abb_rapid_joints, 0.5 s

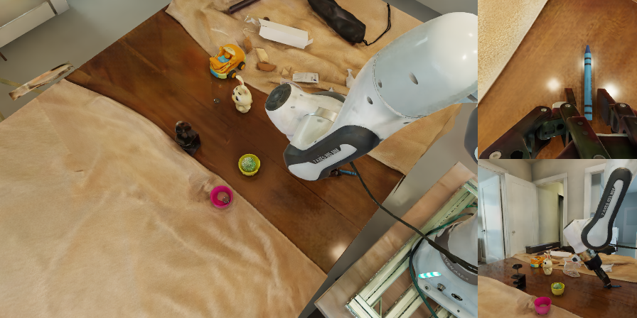R joints 45 21 -32 -142 -7 129 -22, 340 10 15, -42 -37 -83, -65 76 -1, 30. Camera 186 478 896, 36 -28 -89, -65 -76 -2
MoveAbsJ [45.1,20.5,-32.1,-141.5,-6.8,129.2,-22.1], vmax, fine, tool0;
g_MoveTo 30.1;

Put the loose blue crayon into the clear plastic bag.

MoveAbsJ [45.6,19.9,-32.3,-141.8,-6.7,128.7,-21.6], vmax, fine, tool0;
g_MoveTo 0.0;
